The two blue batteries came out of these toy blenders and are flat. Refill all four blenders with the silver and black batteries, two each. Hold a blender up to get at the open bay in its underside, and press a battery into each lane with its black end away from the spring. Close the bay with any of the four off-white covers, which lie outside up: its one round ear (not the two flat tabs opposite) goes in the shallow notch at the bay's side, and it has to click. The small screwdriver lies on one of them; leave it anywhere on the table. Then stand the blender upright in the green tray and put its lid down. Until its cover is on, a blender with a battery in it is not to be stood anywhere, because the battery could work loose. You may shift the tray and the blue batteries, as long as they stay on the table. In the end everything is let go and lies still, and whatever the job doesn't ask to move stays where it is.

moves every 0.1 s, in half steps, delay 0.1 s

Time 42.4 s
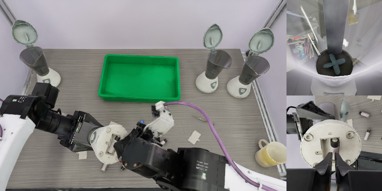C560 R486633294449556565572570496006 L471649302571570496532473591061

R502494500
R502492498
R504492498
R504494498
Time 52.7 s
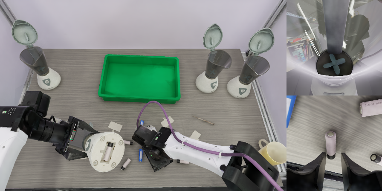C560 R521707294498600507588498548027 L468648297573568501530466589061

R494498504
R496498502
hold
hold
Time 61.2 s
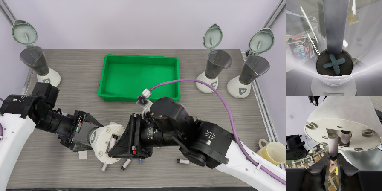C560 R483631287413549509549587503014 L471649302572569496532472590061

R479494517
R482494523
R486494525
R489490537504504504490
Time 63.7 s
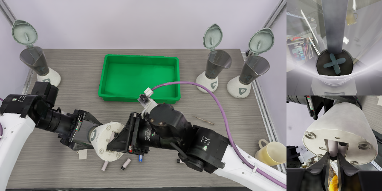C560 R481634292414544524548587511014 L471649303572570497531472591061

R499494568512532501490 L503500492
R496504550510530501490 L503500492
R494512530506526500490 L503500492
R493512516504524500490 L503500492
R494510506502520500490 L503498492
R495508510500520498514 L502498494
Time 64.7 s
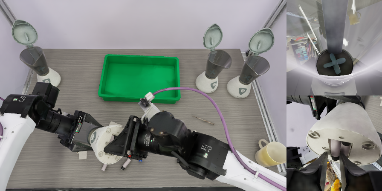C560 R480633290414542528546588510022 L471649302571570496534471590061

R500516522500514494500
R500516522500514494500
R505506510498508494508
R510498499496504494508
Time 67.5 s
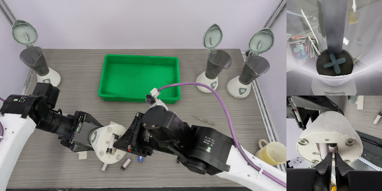C560 R485635294428559536563577500006 L471649302572569495532473591061

R489472481499488508500
R491480483500490506500
R495494486498492502500
R497502492
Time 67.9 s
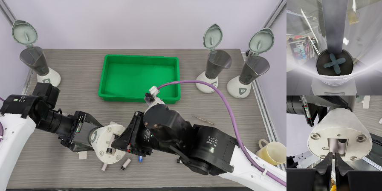C560 R484631292425556534561579503006 L471649302572569495532473591061

R498502496
hold
hold
hold
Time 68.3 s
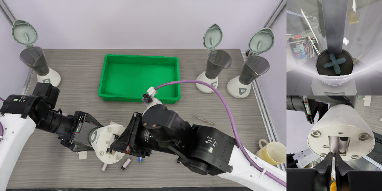C560 R484631292424556532561579504006 L471649302572569495532473591061

hold
R504506502
R504508500
R502510502498502498500
R502512502
R500516502498502496500
R498520504498502494500
R496524506496502494500
R494526506496500494500
R492524505496500494500
R489524507496500494500
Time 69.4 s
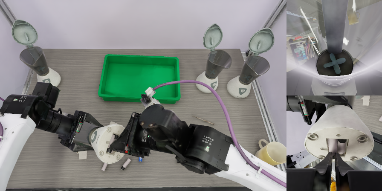C560 R483633292425558532562578503006 L471649302571570496533472590061

R489524507496502494500
R489524507496502494500 L502496498
R491526507496502494500 L502496498
R489526507496502494500 L502496498
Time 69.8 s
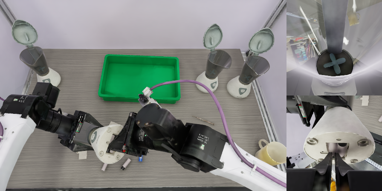C560 R481634293426559531563578503006 L471650302571570496533472590061

R491524507496502494500 L502496498
R491524507496502494500 L504494498
R494524506496500494500 L504494498
R494524506496500494500 L504494496
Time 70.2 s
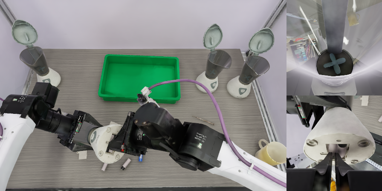C560 R481634293426560531564577502006 L470650303571571496533472590061

R494524506 L504494496
R494524506 L504494496
R496524506 L504494496
R496524506 L504494496
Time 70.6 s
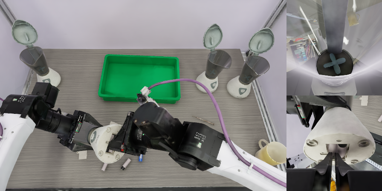C560 R481634293426560531564577502006 L470650303571571497533472590061

R496524506 L504494496
R496524506 L504494496
R508514499 L504494496
R521504489 L504496496
R540490479 L504494496
R556476470 L504494496
R574474467501502492500 L504496496
R582466470502500494500
R587486488507498486540 L496508500502502506490
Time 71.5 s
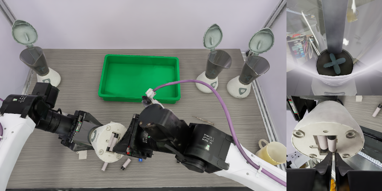C560 R487633290429563530567575501006 L471648302574567496531472591061

R590514508512496477540 L494508500504502506490
R579530520512496475540 L494508500504500506490
R574550529512494471530 L494508502504500506490
R570560531510490469525 L494508502504500506490
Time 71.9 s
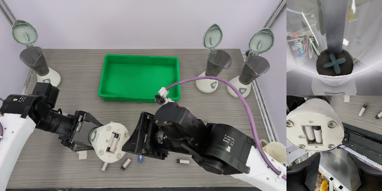C560 R497635292434568532573568506059 L472648302574567495531472591061

R564562527510490471514 L494508502504500506490
R560574530508488467500 L494508502504500506490
R554582534509486465500 L496506500
R548578533506486468500 L498504500
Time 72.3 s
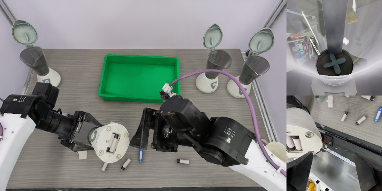C560 R504641297442574533581558513072 L471649302572569496531473591061

R545588543504486466500
R541592545504484466500
R537584543504484468500
R535586545502482468500
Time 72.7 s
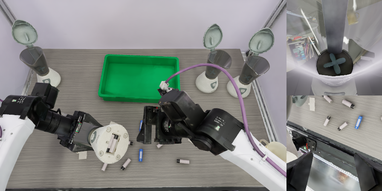C560 R509651305451581533587545520072 L471649302572570496532472591061

R535582549502480470500
R533576548502480474500
R535576551502480474500
R535574551502478476500
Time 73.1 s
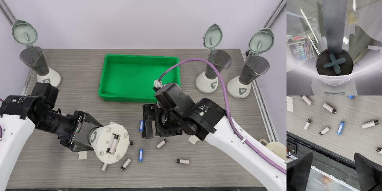C560 R513662313460587529591532527072 L471649302572570497532472590061

R533566548502478478500
R536568553500478478500
R536566555502476478500
R532554552501478482500
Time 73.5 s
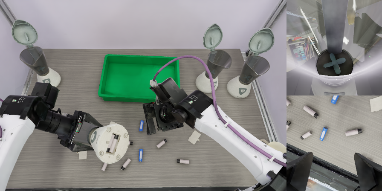C560 R517673321469592524591522536072 L471649302572570497532472590061

R532550556505476482500
R534544563507476482500
R534540559507476484500
R540546561507476482500
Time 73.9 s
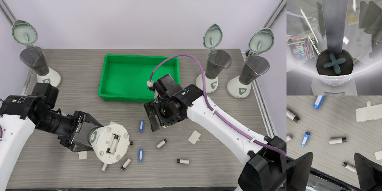C560 R521682328474595520588514546072 L471649302571570496532472591061

R542548559505476482500
R540546559507478482500
R531530544507484486500
R528526534507488488500
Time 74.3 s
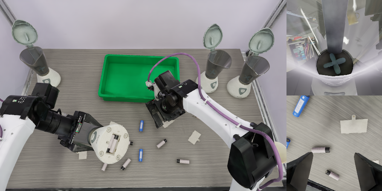C560 R526691336479596517583508555072 L471649302571570496532472591061

R524522528507490490500
R524524528507492490500
R526526526505496490500
R525524522505498490500
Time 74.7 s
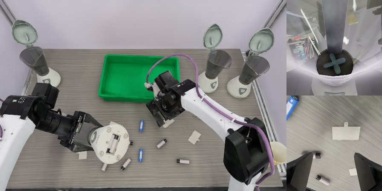C560 R527694339481597518580505560072 L471649302571570496532472591061

R523520518503498492500
R523518516503498492500
R523518514503498492500
R523518512503500492500
